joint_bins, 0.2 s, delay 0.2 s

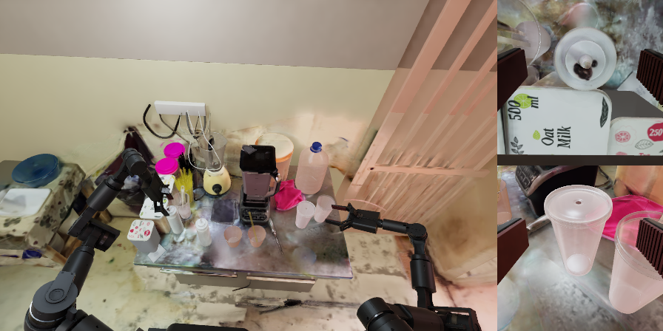R joints -108 48 131 -78 122 79 -78, 580 -438 202, 43 79 -43, 88 -47 2, 83. L joints 24 60 -70 -74 -66 112 39, 547 338 225, 2 -19 -98, -100 -6 0, 84. Camera -73 -65 1228, 68 3 -74, 6 -100 2

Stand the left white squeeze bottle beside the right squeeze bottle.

128 128 128 128 128 128 128 253 135 130 128 126 131 123 128 252
